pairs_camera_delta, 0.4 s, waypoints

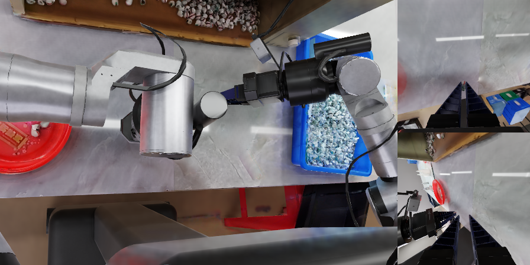R 26 -70 700, -95 7 31, 31 7 95, 25. L -97 8 683, -20 10 97, 98 5 20, 11. Camera 715, 40 -10 -91

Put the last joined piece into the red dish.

R: position x=-67 y=-3 z=-24 rotation rx=-0.3 ry=-7.4 rz=+0.5 grip=+1 | L: position x=+0 y=-62 z=-7 rotation rx=+1.3 ry=+27.5 rz=-5.8 grip=-11
